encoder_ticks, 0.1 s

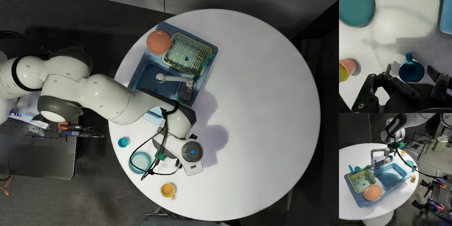R joints 7 48 -25 -93 25 134 -3, 658 -172 36, -2 -2 -100, 41 91 -3, 84. Camera 591 -130 1516, 0 7 -100, 100 7 0
2133,2597,1761,994,2330,3576,2011,84

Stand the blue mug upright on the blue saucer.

2120,2605,1774,1007,2347,3585,2004,84
